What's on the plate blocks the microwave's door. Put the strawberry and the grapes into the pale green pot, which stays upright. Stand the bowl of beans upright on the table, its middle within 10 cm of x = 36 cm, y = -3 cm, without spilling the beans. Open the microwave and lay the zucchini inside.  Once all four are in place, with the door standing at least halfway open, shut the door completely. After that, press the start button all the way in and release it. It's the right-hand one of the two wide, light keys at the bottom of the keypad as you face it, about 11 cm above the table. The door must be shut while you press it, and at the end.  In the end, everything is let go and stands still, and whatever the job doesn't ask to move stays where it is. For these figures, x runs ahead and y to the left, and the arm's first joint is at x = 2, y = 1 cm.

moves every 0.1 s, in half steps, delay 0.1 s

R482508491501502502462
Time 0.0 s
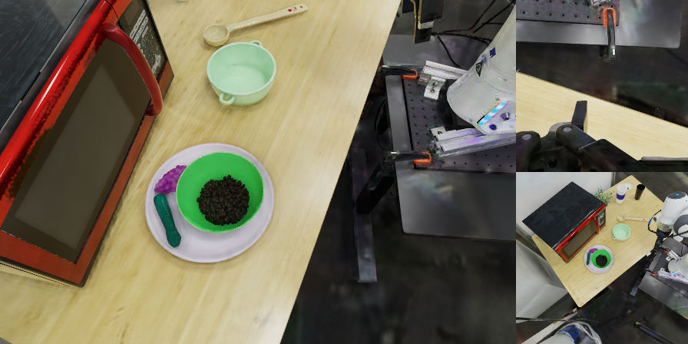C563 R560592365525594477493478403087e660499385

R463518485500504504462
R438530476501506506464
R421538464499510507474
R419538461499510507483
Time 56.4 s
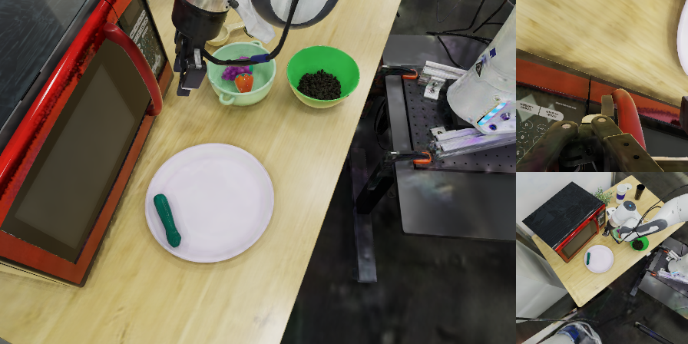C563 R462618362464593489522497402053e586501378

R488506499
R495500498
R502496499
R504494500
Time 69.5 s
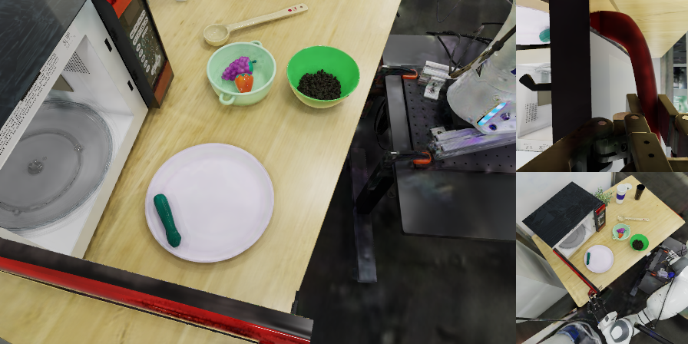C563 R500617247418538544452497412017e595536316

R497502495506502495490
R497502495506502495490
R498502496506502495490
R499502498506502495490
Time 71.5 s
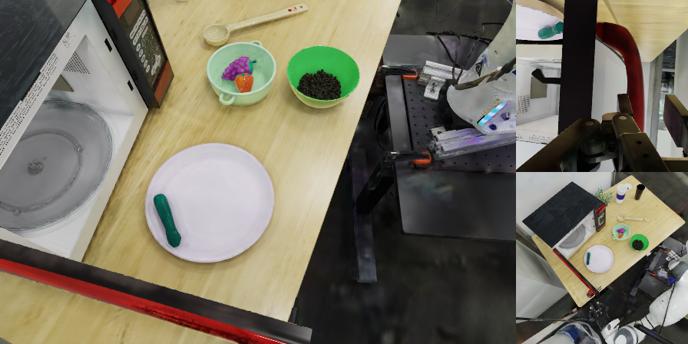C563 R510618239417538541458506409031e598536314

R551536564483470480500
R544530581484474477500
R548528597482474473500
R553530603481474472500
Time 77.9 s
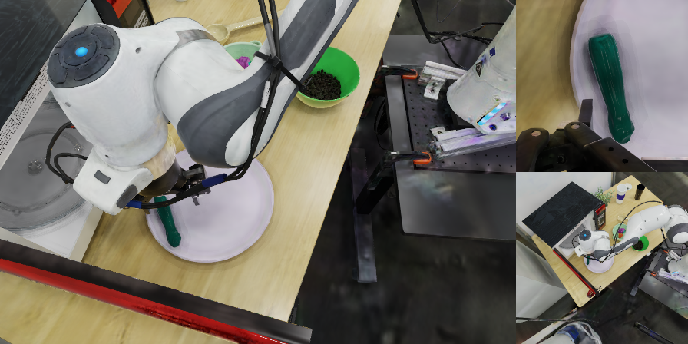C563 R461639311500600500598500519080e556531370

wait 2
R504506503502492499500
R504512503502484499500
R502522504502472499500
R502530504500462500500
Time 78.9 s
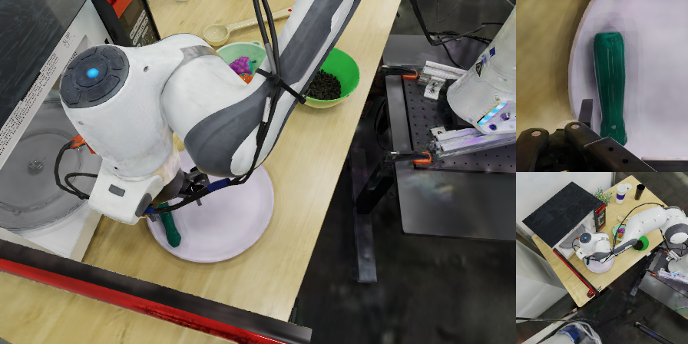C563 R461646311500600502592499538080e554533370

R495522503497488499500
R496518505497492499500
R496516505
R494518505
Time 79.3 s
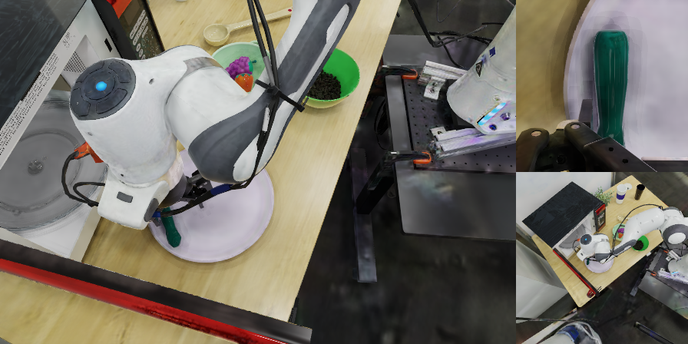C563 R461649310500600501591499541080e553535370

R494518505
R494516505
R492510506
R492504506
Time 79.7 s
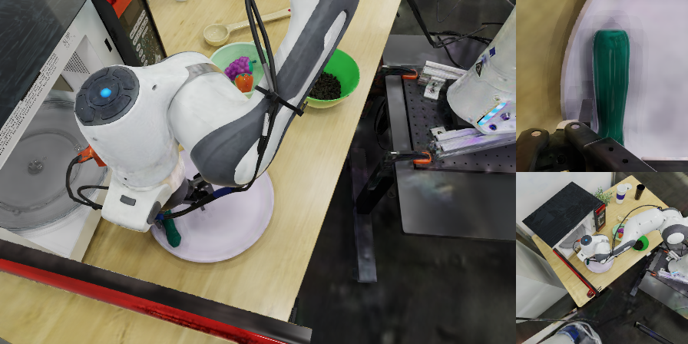C563 R462651310500600501591499541080e553536370

R491500509
R491500509
R491500509
R492500506
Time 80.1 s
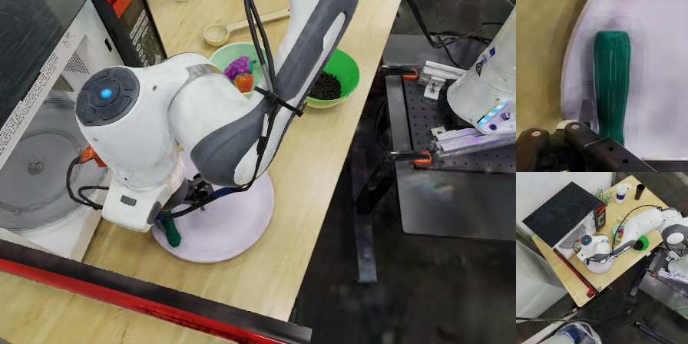C563 R461651311500600501591500542080e552537370

R496502505
hold
hold
hold
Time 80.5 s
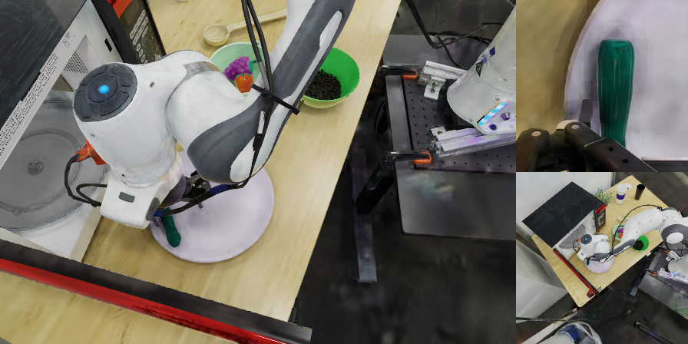C563 R460652311500600500590500543080e552537371

hold
hold
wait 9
R502498499500500500460
R502498499500500500460
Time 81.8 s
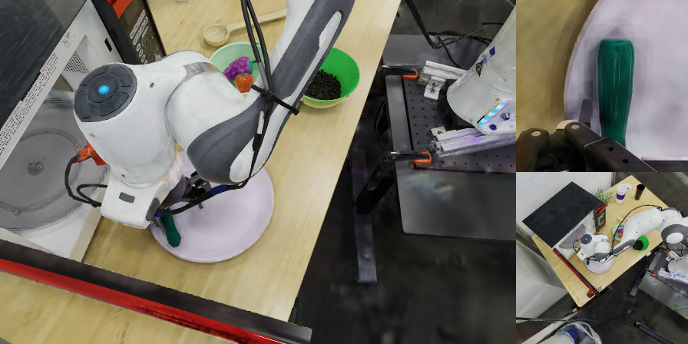C563 R461652311500600500590500543078e552537371

R500498500500500500460
R500498500500500500460
R500498500500500500460
R500498500500500500460
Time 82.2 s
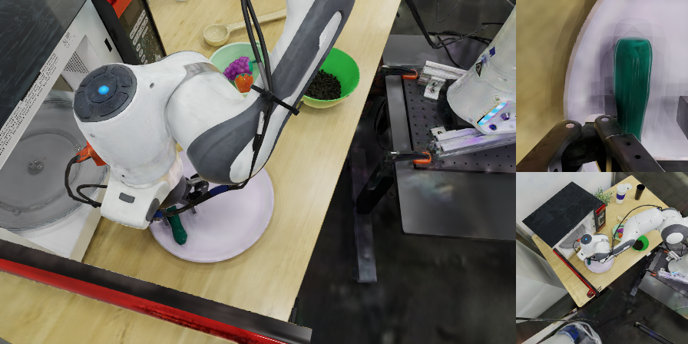C563 R461652311500600500590500543041e552537371

R501498502500500500460
R501498502500500500469
R501500502500500500478
R501500502500500500481
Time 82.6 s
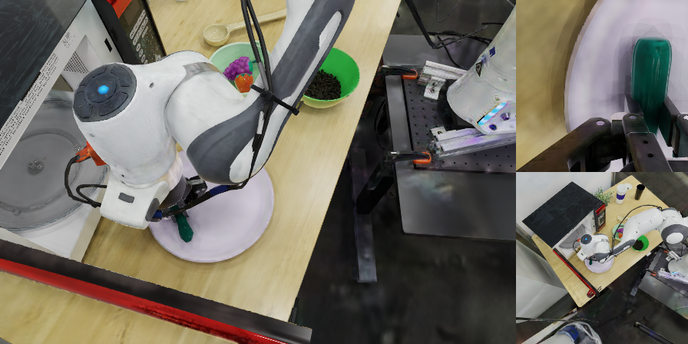C563 R461652311500600500590500543019e552537371

R501500502500500500481
R501500502500500500481
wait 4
R503476501501502502490
R505452502
R503428505498512514490
R502412512497522524490
R503416519497532533490
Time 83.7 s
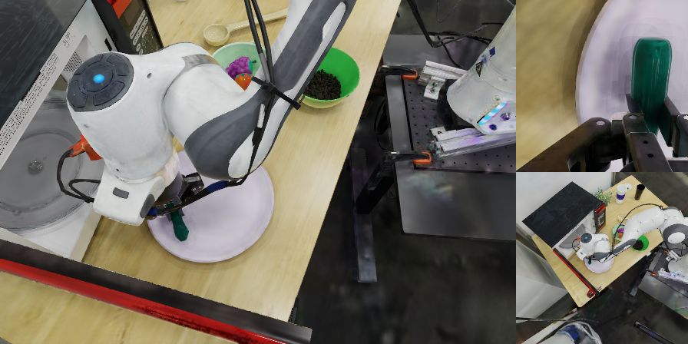C563 R459646310497600498591504541019e554534371

R508430529497536538490
R511446535498538539490
R511458535499540541490
R511466530496540540490
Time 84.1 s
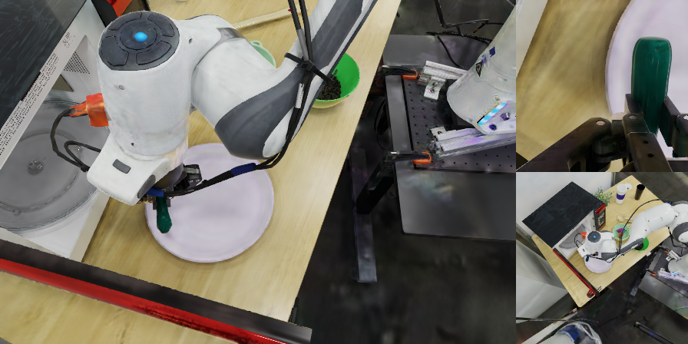C563 R455636312478597497594522525019e561524371

R510468524496540540490
R508468520494538541490
R506468520494538541490
R502470517493538542490
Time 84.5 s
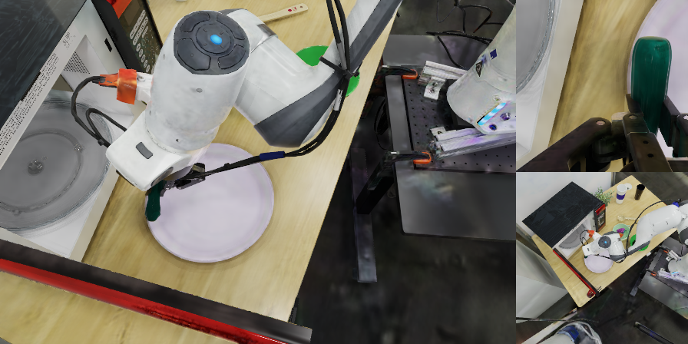C563 R453632316457590501590542506019e567517368

R499470516492538540490
R492472515492538540490
R488474515490538541490
R473476517490536541490
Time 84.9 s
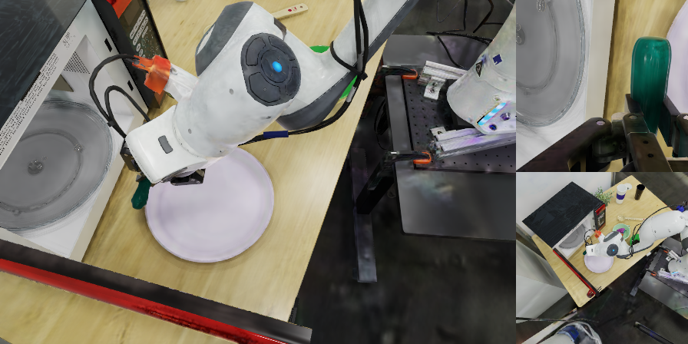C563 R450627320438578510576563486019e572515360

R457478518490536541490
R430484518492532536490
R409492520494528532490
R398502517497524529490
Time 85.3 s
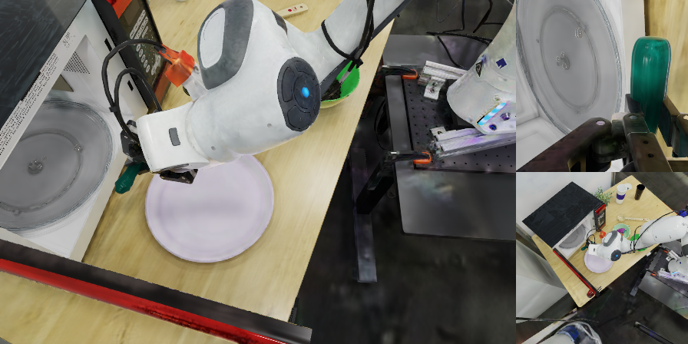C563 R444622324428567517561573470019e572516355

R390516514500516522490
R388522511504508516490
R385528508504504512490
R408526505504504507490
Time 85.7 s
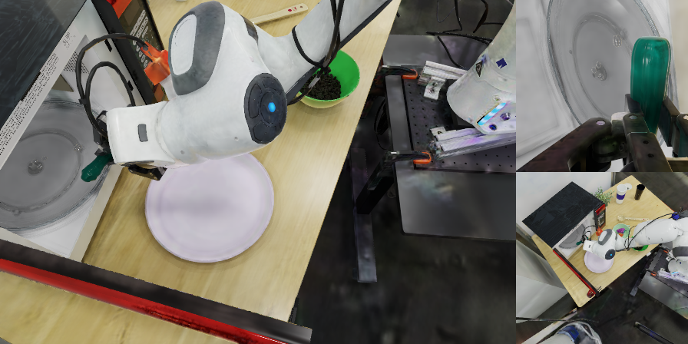C563 R430622328424561521553578466019e567523353

R411530506
R415530501
R423528499
R430532500
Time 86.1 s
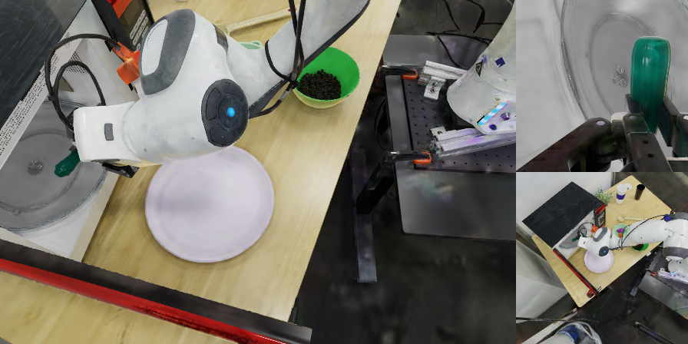C563 R419623330423560523551579466019e561530353

R441536499
R457534495
R465536493
R471538492
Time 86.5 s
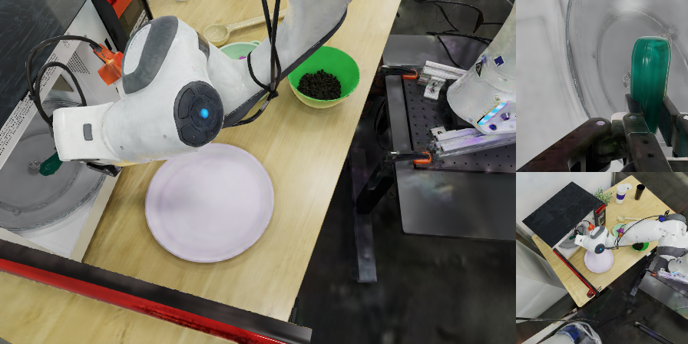C563 R414625331423560523551579466019e557536354

R474536493
R478532493
R481532494
R482534496
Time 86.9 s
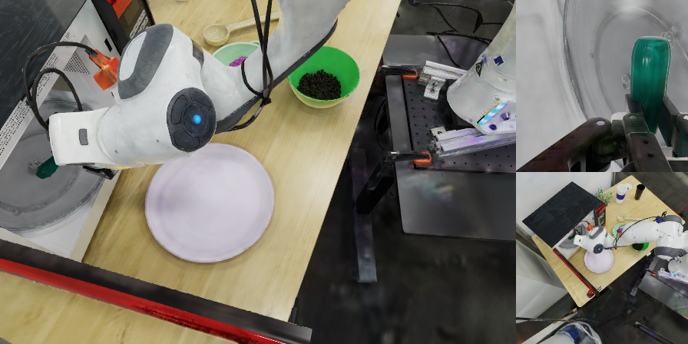C563 R411627331423559523551579467019e556539354

R482536496
R485538497
R487534496
R488530495
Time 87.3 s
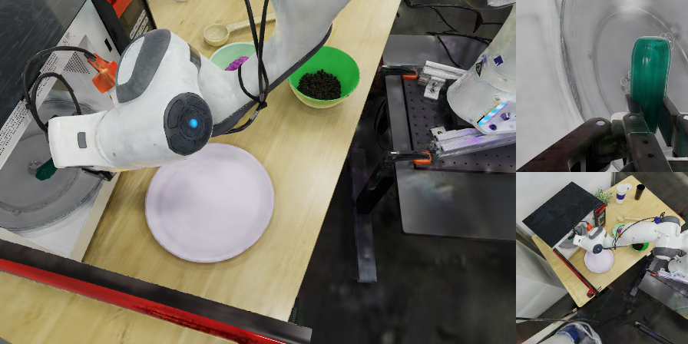C563 R410630331423559523551579467019e554542354

R490524494
R493522495
R495520494
R495520496
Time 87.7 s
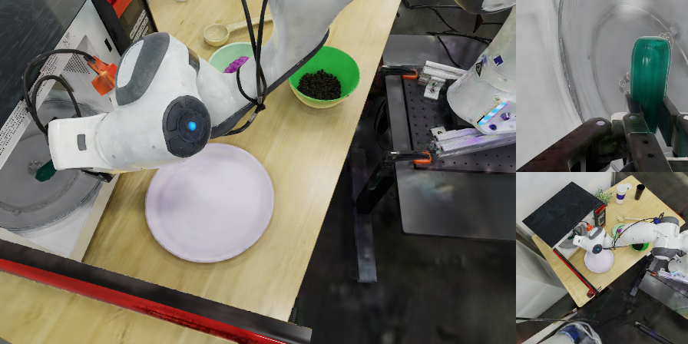C563 R409630331423559523551579467019e554543354

R495518498
R496514500
R496506502
hold
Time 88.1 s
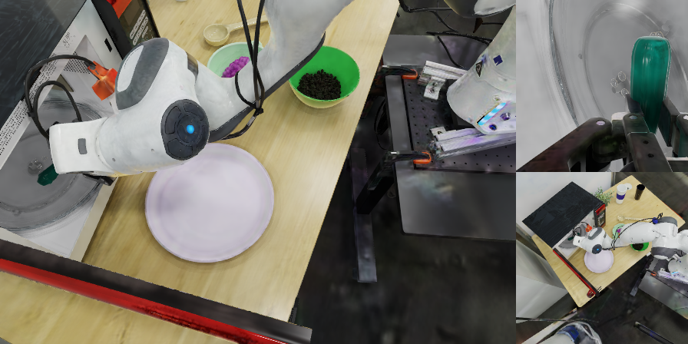C563 R409633331423560522552579467019e553545355

R500496500
R502494499
R503496501
hold
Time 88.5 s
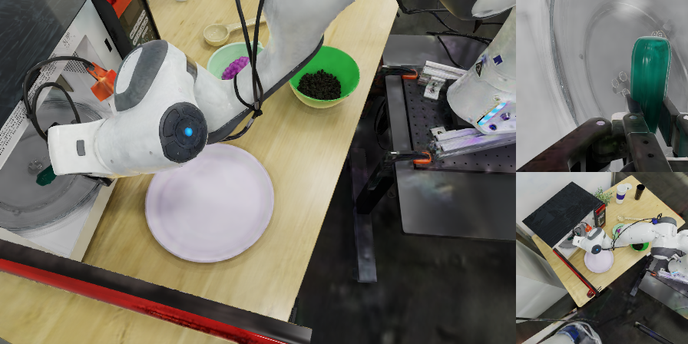C563 R408633330423560523551579467019e553545355

hold
hold
hold
hold
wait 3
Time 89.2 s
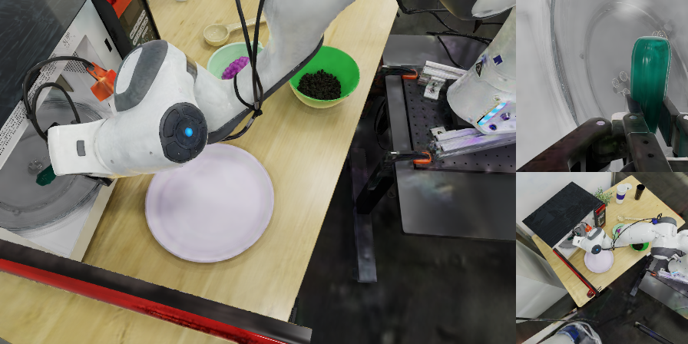C563 R408633330423560523551579467019e553545355

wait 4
R503498501497500499514
R504498500497500499514
R504498500499500498514
R504500500499500498508
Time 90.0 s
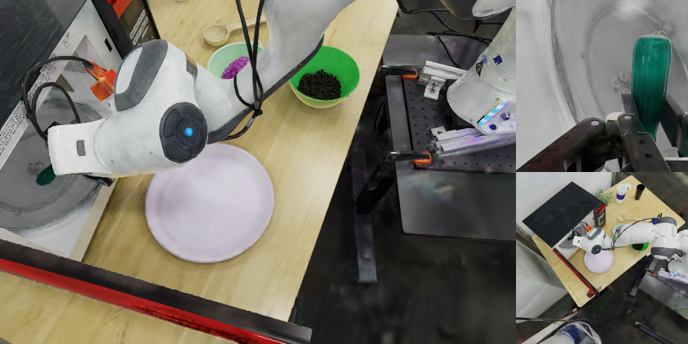C563 R408633331423560523551579467033e553545355

R521488498
R540478495
R561466491
R578458489
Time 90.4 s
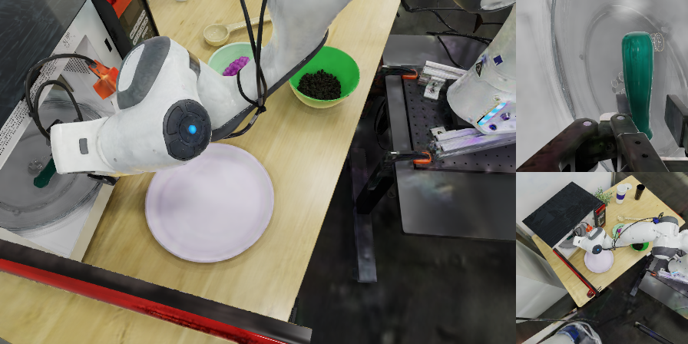C563 R411631330423560523552579467033e554542355

R592462486
R603468485
R589480490
R590486487497502499500
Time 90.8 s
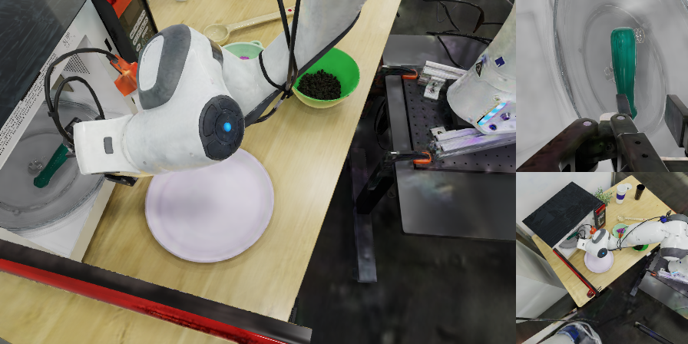C563 R424626327423560522552579468033e562530352

R590488487496504502500
R595488484496504502500
R573488489
R573486485496506505500
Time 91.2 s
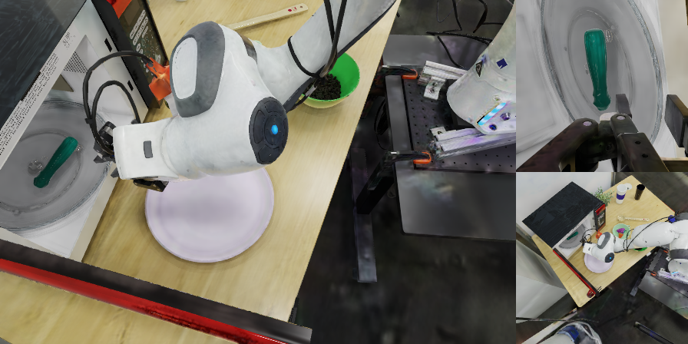C563 R437626324423561521552578466033e569522351

R575486484492508506500
R583488477491510509500
R565488482493510508500
R566488479489512510500
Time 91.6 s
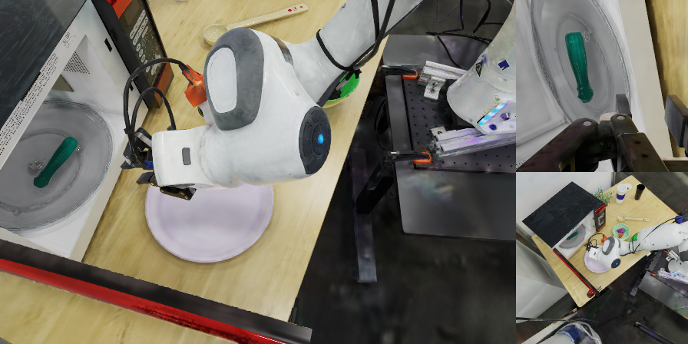C563 R448625320423560522550578461033e575516350

R569488476486512512500
R575490470484514513500
R558490477488512511500
R560488473486512512500
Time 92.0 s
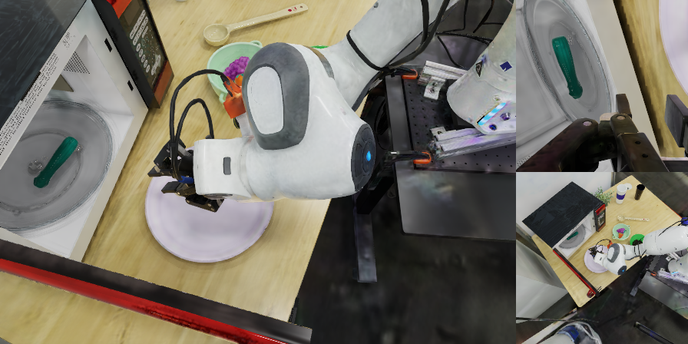C563 R458626317422559522545577454033e581512349

R563488470482514514500
R573488467481516515500
R555488471484512513500
R557486471484512513500
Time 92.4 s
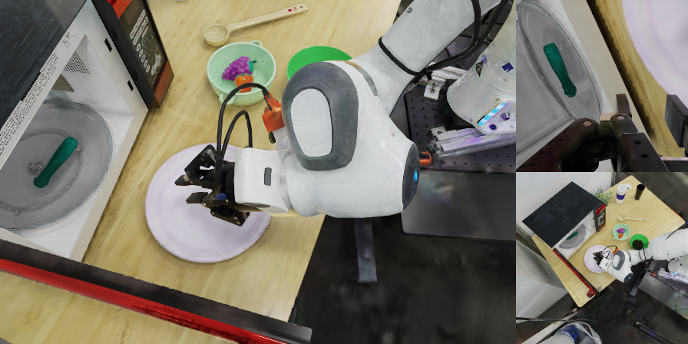C563 R469626312421557522538575446033e586509349

R559486470482514514500
R567488465481516515500
R552488471484512513500
R556488469484512513500
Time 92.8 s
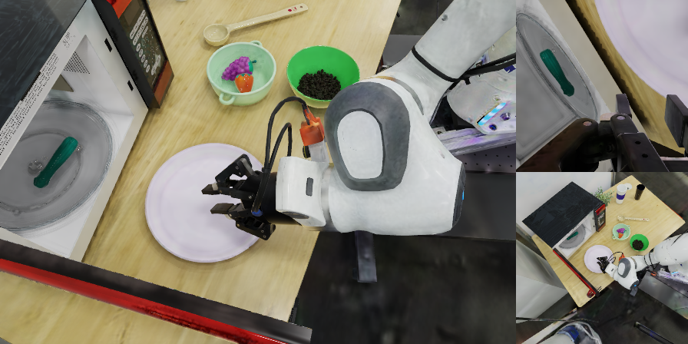C563 R480626308420555523531572438033e590506349

R559488467482514514500
R568490462480518513500
R553490468483514511500
R558490468483516511500
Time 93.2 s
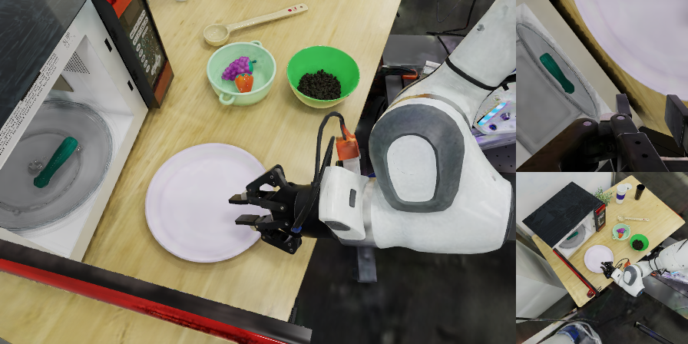C563 R492626303418552523523567430033e595504349

R560492469481516512500
R569492464479518511500
R555494467482516509500
R559492465482516509500
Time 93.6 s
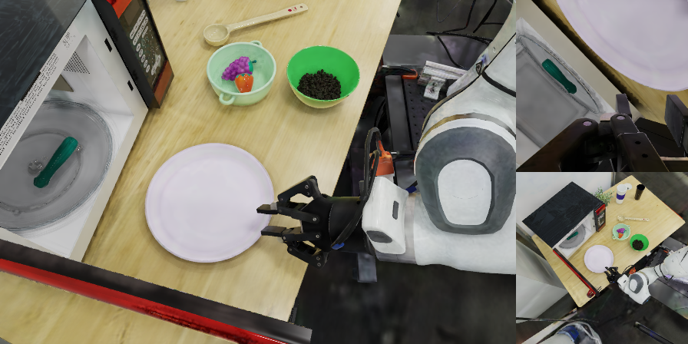C563 R503626299417550523516562423033e599503348

R560492464481518512500
R569494460478518514500
R554496465482514509500
R558496459480516510500
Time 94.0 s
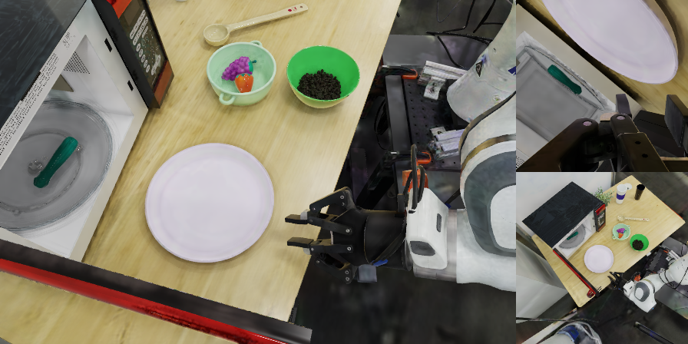C563 R514626294415548524508556417033e602503346

R557496454479518511500
R565494444475520513500
R548498450482516509500
R538498435480518510500
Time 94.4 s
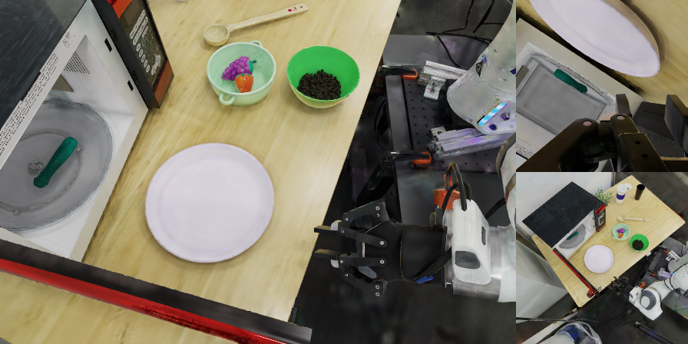C563 R524625289415545525499548412033e605503344

R526500419476520510500
R519502411474522511500
R504504394474522511500
R490508386475524513500
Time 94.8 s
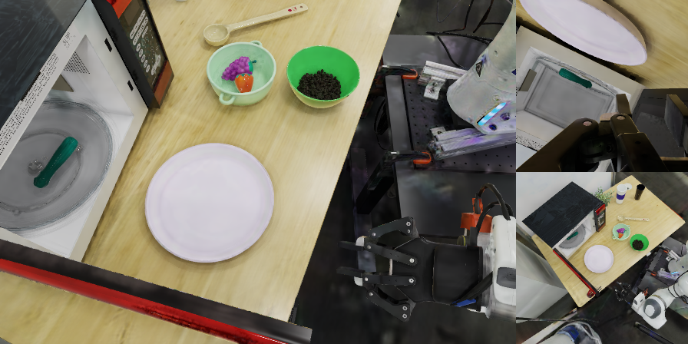C563 R529622283414544526492539408033e607504341

R478510379475524513500
R476516402482520509500
R472518402481520507500
R466516400481520507500
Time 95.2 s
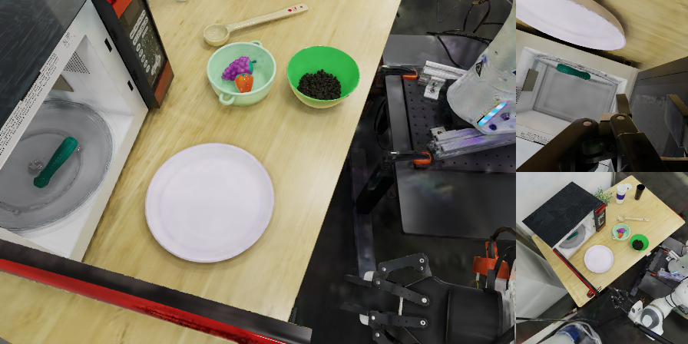C563 R527620269413541529482527405033e606509334

R461510390478520509500
R467512407483518507500
R467514402483518507500
R466516400481520507500
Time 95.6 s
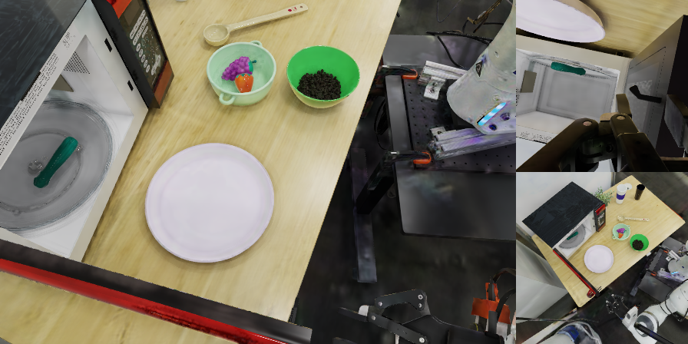C563 R524618260413540530476519405033e605515328

R464514391480520508500
R455514392480522508500
R448516401480522508500
R441518425483524507500
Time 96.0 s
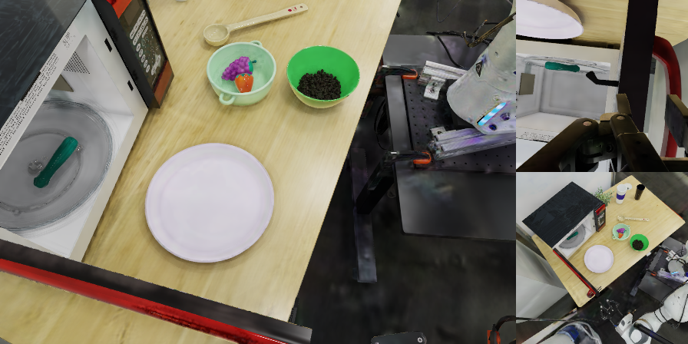C563 R519616247414539533468508406033e603523321

R436520445487522505500
R434520469490522503500
R434520485494520501500
R450522490496516497500
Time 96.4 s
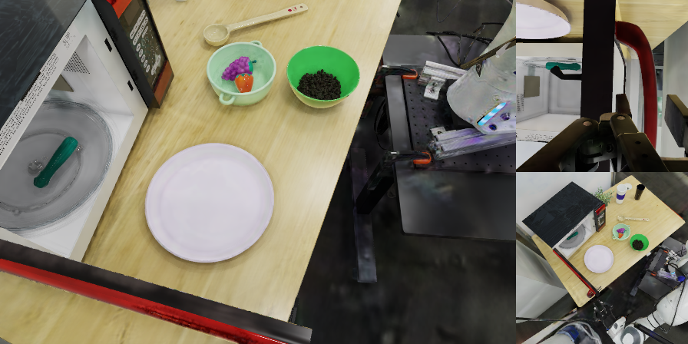C563 R511615243415537538460501408033e601530316

R454522494498512496500
R458522497500512496500
R461520498500510496500
R466522495499510494500
